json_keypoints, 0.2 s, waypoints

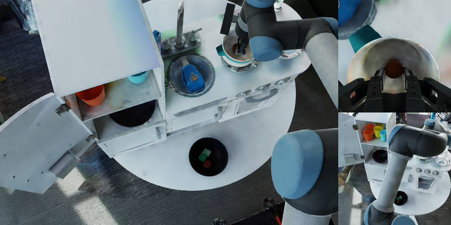R 741 -77 67, 1 -1 -100, 82 -57 1, 28. Camera 311 338 1119, 27 -10 -96, -35 -94 0
{"arm": {"points": [740.2, -76.0, 186.7, 721.0, -62.8, 66.5, 760.6, -90.5, 66.9]}}

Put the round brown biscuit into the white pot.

{"arm": {"points": [739.9, -75.1, 186.2, 716.1, -58.9, 66.0, 764.2, -92.2, 66.3]}}
